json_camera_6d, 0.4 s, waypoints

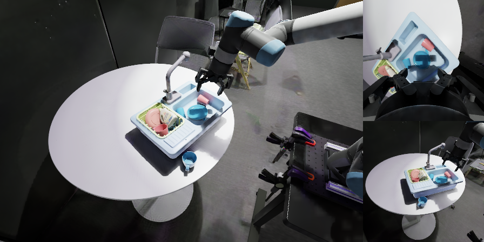R 115 -125 760, -24 65 72, 97 15 19, 84. Camera 658, 0 -67 -74
{"arm": {"position": [0.115, -0.125, 0.760], "rotation": [-0.018, -0.744, 0.668, 0.970, 0.149, 0.192], "gripper": 0.084}}

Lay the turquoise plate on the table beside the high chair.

{"arm": {"position": [0.123, -0.063, 0.836], "rotation": [-0.019, -0.744, 0.668, 0.970, 0.149, 0.194], "gripper": 0.020}}
